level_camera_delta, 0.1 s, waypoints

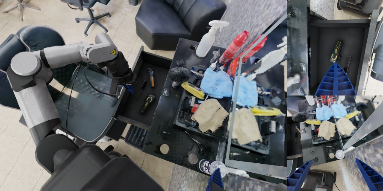R 225 414 -78, 32 80 50, 86 -3 -51, 102. L -59 743 293, 30 90 -32, -91 37 20, 0. Camera 985, 0 94 34, 100 0 0

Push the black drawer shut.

L474524511473466508500
